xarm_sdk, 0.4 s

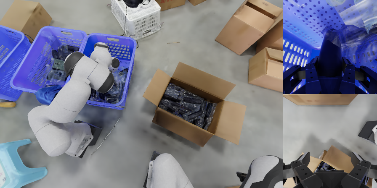R 154 -600 487, 0 -2 -100, -47 88 -2, 85. L 613 464 114, 27 65 -71, -93 38 -1, 46. Camera 115 -107 1134, 31 12 -94, 36 -93 0
right.set_servo_cartesian([154.4, -599.9, 486.7, -179.0, -0.6, -151.8])
right.set_gripper_position(850)
left.set_servo_cartesian([613.0, 464.2, 114.5, -179.6, 44.7, -111.8])
left.set_gripper_position(457)

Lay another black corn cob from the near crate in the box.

right.set_servo_cartesian([154.4, -600.1, 486.7, -179.0, -0.5, -151.9])
left.set_servo_cartesian([610.2, 451.5, 226.0, -180.0, 43.6, -111.1])
left.set_gripper_position(57)
